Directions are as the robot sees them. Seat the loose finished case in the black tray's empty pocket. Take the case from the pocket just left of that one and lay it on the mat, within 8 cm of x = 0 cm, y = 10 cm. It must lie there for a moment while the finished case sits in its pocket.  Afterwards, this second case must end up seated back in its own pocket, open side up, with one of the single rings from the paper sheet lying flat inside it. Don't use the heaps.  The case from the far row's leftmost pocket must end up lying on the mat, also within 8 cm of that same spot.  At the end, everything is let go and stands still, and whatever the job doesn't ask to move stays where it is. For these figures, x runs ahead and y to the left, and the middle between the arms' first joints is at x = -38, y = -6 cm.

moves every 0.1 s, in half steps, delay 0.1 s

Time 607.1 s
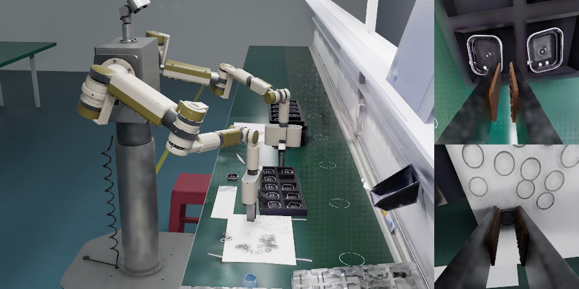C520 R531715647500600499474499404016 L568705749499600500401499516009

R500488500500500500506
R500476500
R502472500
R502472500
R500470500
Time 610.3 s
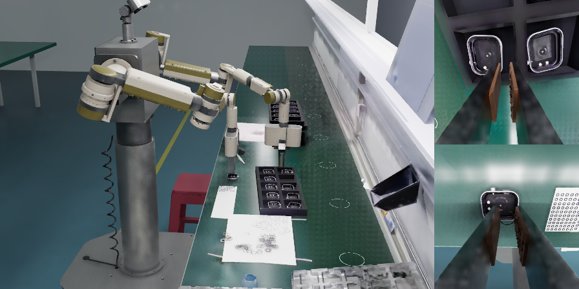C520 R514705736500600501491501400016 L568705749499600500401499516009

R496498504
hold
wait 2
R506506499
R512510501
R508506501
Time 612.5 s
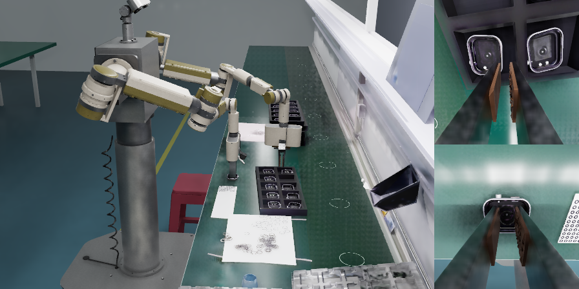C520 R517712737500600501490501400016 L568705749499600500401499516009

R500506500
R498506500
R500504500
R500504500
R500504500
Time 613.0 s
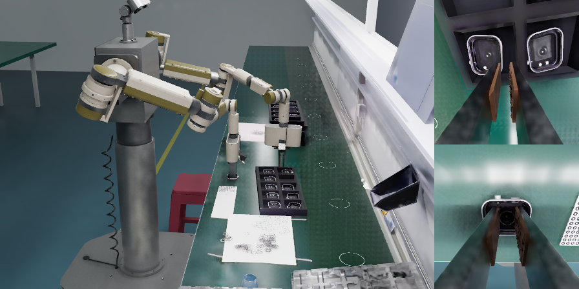C520 R517713737500600501490501400016 L568705749499600500401499516009

R500506500
R500504502
R500502502
R500502500
hold
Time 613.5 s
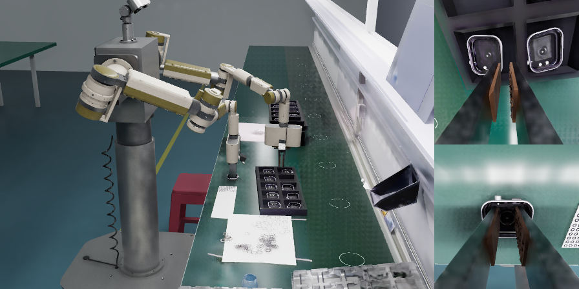C520 R517714737500600501490501400016 L568705749499600500401499516009

hold
hold
R500500500500500500514
R500500500500500500507
hold
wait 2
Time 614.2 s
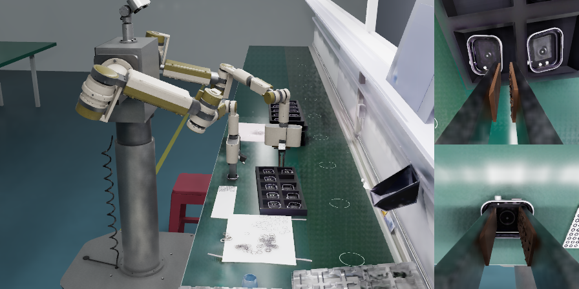C520 R517714737500600501491501400023 L568705749499600500401499516009

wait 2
R500488500
R500476500
R500472500
R502472500
R502472498
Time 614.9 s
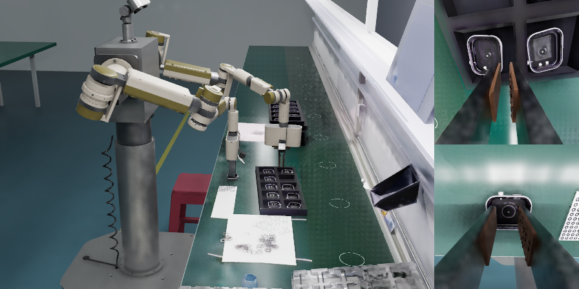C520 R516710738499600501491501400023 L568705749499600500401499516009

R502476498
R502488500
hold
hold
hold
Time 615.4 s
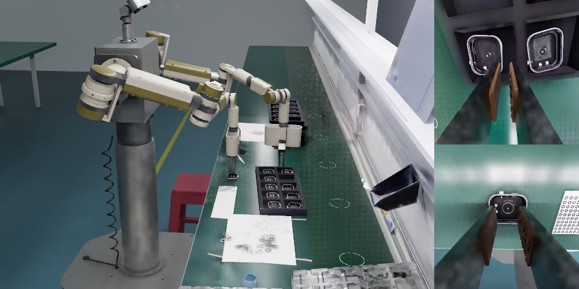C520 R516706738500600501491501400023 L568705749499600500401499516009

R503498490
R516490458
R530480419
R535470386
R536458358498502498500
R528446338
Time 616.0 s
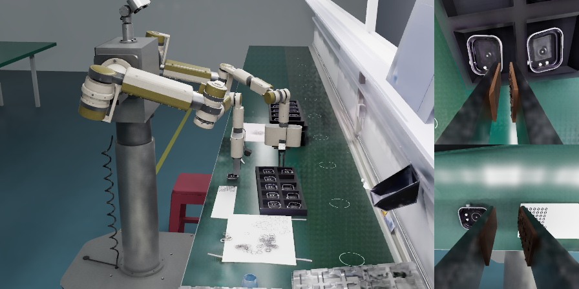C520 R521701719499600501491501400023 L568705749499600500401499516009

R511440336
R495436338498500500500
R485440357
R477446378
R475458408
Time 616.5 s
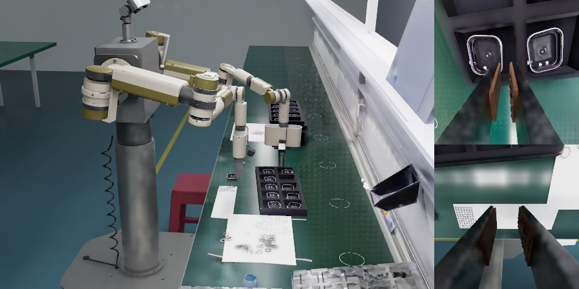C520 R520685679499600500491500400023 L568705749499600500401499516009

R486476445
R496492478
R500498496
hold
hold
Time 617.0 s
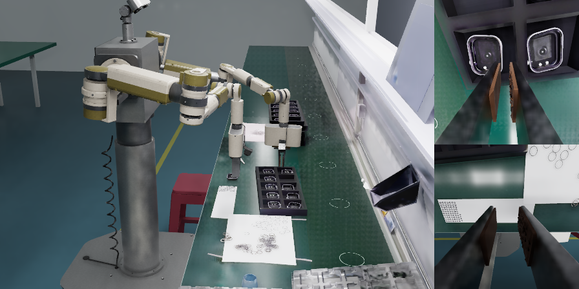C520 R517681669499600499490499400023 L568705749499600500401499516009

hold
R500500500500500500540 L501504494
R500500500500500500540 L503508488498498498500
R500500500500500500540 L499506490
R500500500500500500521 L500506496
R500500500500500500505 L501510494
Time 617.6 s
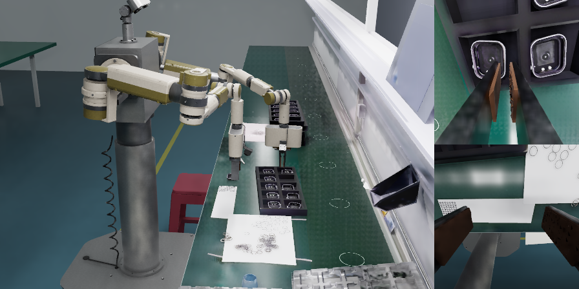C520 R517681669499600499490499400082 L569705747500600499401500515009

L501510492500498500500
L500510496
L500510496
L500510498
L500508498
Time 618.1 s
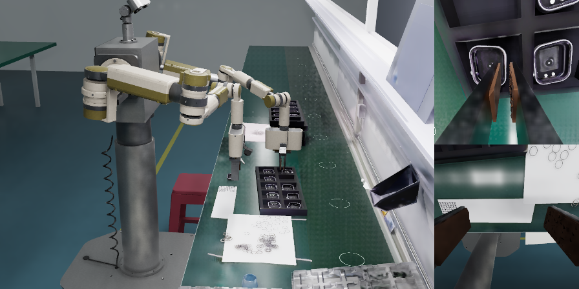C520 R517681669499600499490499400084 L569708746500600499401500515009

L500506498
L500508500
L500508500
L500506500
L500504500
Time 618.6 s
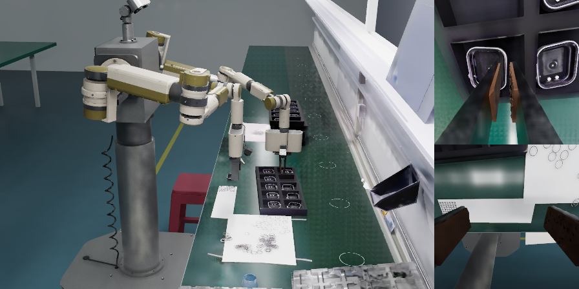C520 R517681669499600499490499400084 L569710746500600499401500514009

L500504500
L500504498
L500504498
L500506500
L498506500
